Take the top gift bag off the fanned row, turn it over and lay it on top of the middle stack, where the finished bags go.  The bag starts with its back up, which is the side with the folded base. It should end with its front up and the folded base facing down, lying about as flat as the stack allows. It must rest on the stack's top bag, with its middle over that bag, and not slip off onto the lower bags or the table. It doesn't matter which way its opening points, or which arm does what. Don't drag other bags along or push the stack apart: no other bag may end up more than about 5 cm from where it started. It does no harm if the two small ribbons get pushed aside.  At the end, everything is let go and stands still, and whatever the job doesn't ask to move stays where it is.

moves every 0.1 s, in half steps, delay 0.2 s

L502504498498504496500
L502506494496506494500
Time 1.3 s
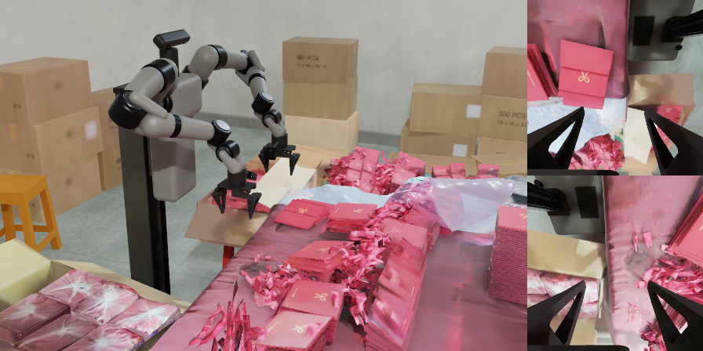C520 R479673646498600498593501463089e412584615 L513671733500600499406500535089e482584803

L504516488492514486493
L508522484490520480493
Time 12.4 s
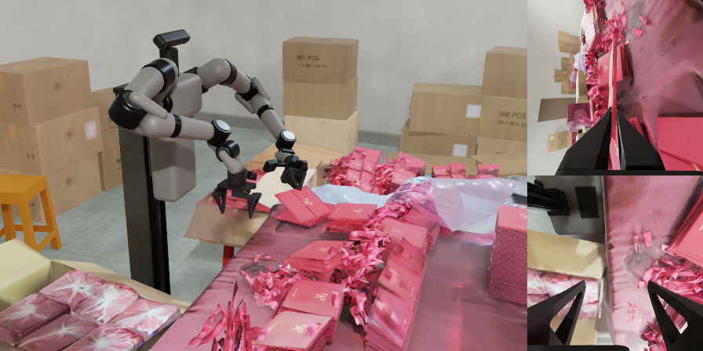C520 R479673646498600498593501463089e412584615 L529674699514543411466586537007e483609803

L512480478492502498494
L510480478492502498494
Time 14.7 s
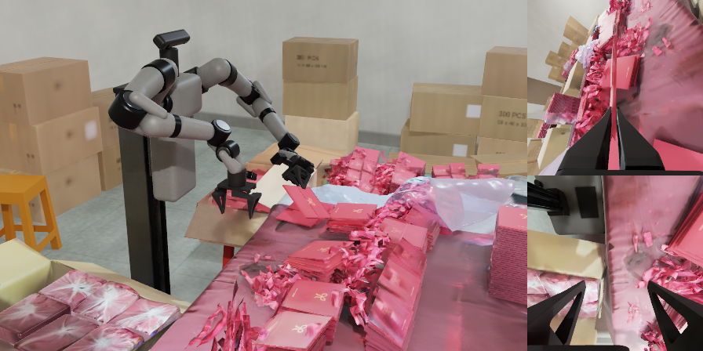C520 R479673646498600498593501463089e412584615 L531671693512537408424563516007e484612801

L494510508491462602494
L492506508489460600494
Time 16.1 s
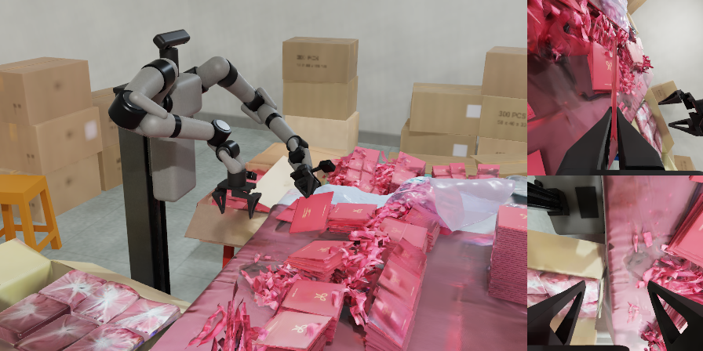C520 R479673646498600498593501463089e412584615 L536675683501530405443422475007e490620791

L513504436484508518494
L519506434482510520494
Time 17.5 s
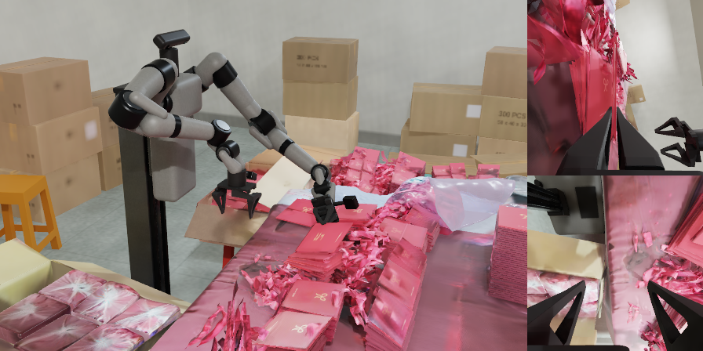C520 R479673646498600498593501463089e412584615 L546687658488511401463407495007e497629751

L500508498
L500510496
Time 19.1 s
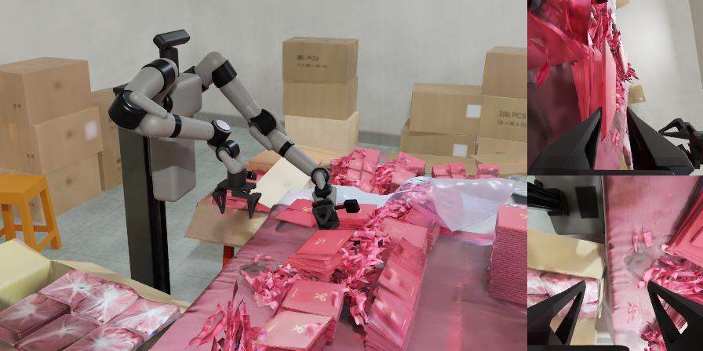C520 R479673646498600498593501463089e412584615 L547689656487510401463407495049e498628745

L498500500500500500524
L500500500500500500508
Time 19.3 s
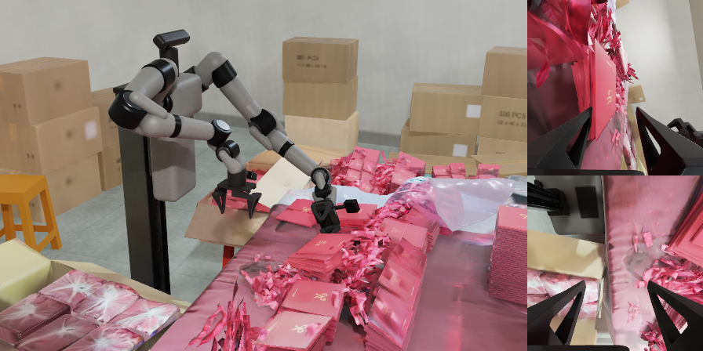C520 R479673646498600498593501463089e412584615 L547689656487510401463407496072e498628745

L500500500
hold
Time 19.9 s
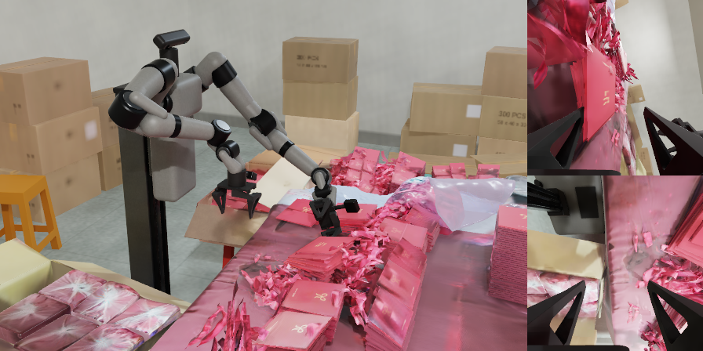C520 R479673646498600498593501463089e412584615 L547689656487510401463407496087e498628746

L512502530512496498500
L506480530510496498500
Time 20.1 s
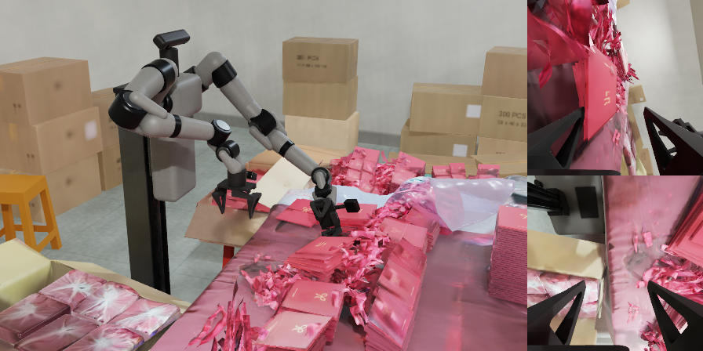C520 R479673646498600498593501463089e412584615 L547690658488513401462408492087e498628748

L496468530512496500500
L488442528506498500500
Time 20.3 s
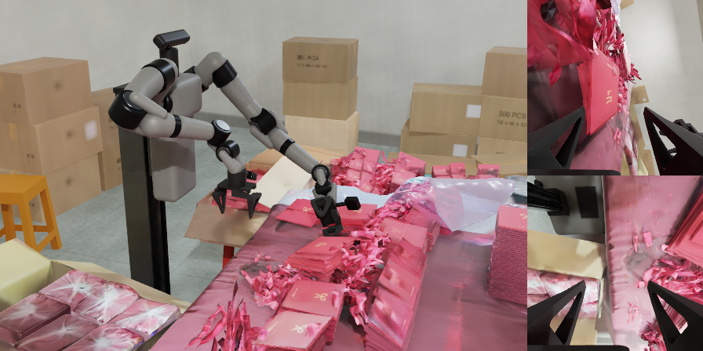C520 R479673646498600498593501463089e412584615 L548688660490516402462408489087e498628753

L482434532
L484442528
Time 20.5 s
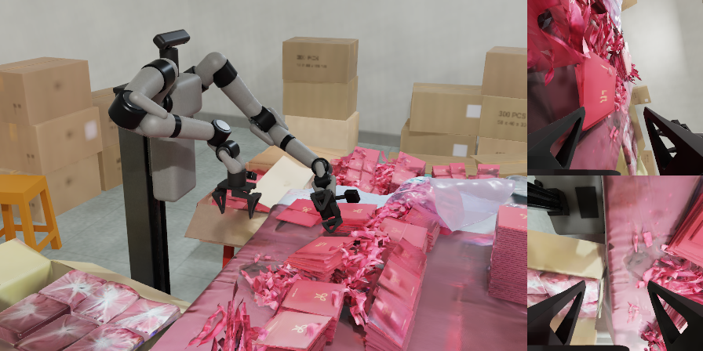C520 R479673646498600498593501463089e412584615 L548682661491517402461409488087e498628759

L484452524
L488480514
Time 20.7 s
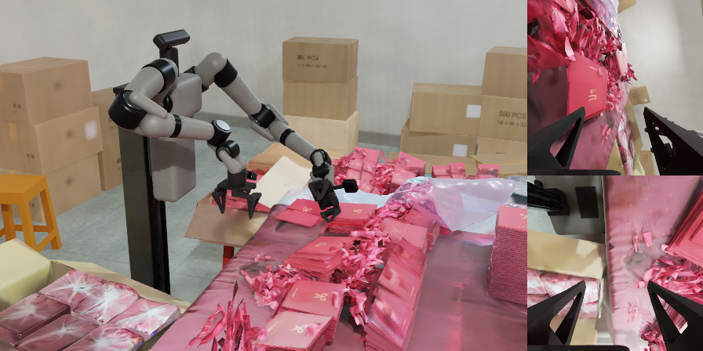C520 R479673646498600498593501463089e412584615 L546674663491517402461409488087e497626766

L496498508
L498508504
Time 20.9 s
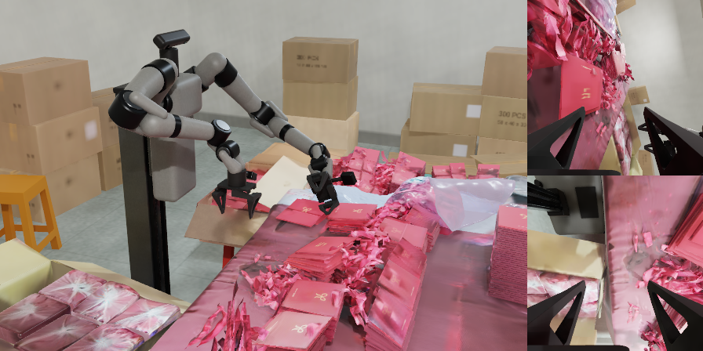C520 R479673646498600498593501463089e412584615 L545670664491518402461409487087e497625770

L498508504
L498506504
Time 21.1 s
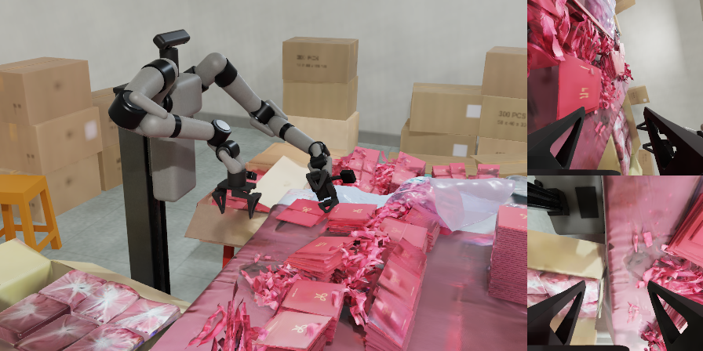C520 R479673646498600498593501463089e412584615 L545669665491518402461409487087e497625771

L498506504
L498506504
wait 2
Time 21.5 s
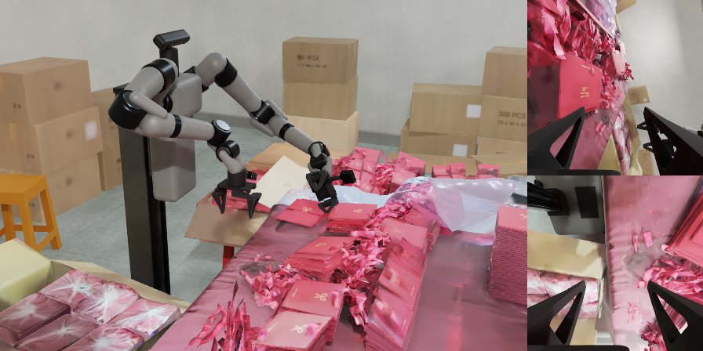C520 R479673646498600498593501463089e412584615 L545670665491518402461409487087e497625771

hold
hold
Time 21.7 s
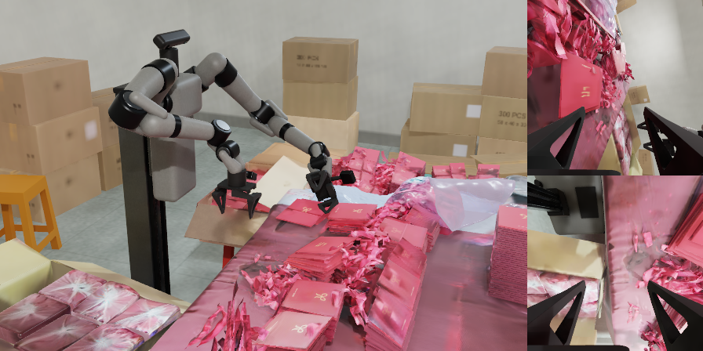C520 R479673646498600498593501463089e412584615 L545670665491518402461409486087e497625771

hold
hold
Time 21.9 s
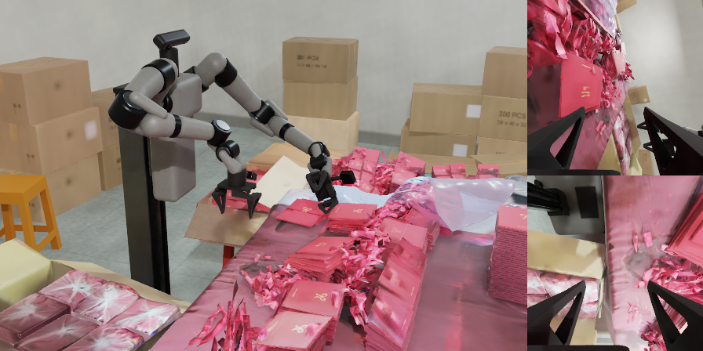C520 R479673646498600498593501463089e412584615 L544670665491519402461409486087e497625771

hold
hold
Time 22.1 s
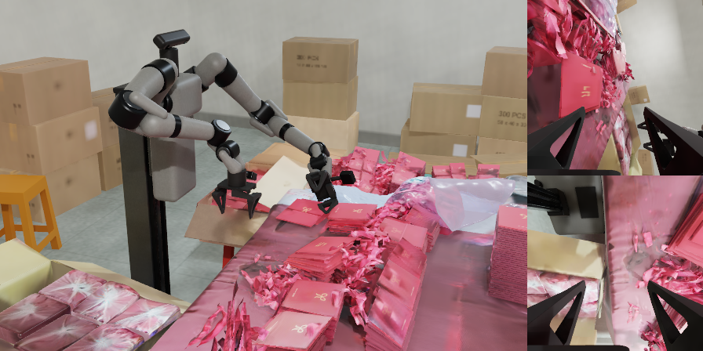C520 R479673646498600498593501463089e412584615 L544670665491519402461409486087e497625771

hold
hold
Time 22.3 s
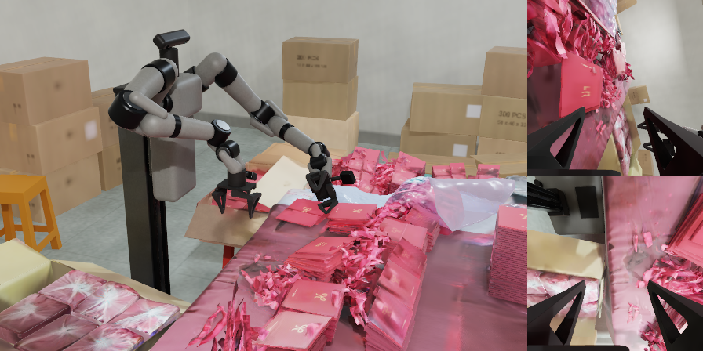C520 R479673646498600498593501463089e412584615 L544670665491519402461409486087e497625771

hold
hold
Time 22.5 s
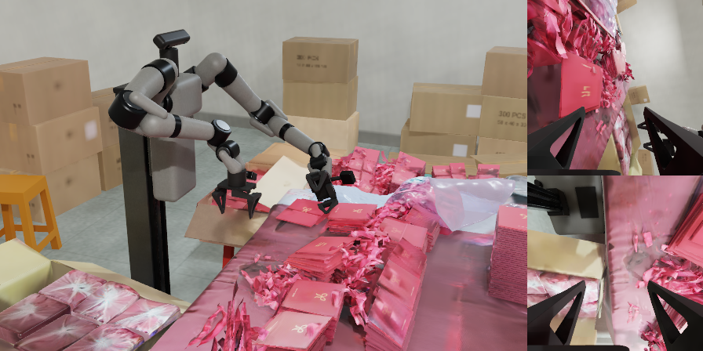C520 R479673646498600498593501463089e412584615 L544670665491519402461409486087e497625771

hold
hold
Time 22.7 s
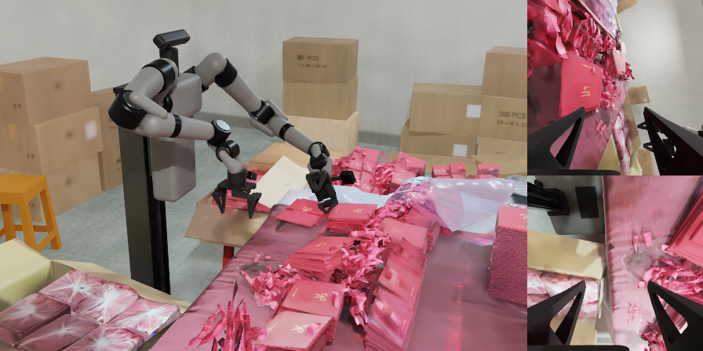C520 R479673646498600498593501463089e412584615 L544670665491519402461409486087e497625771

done
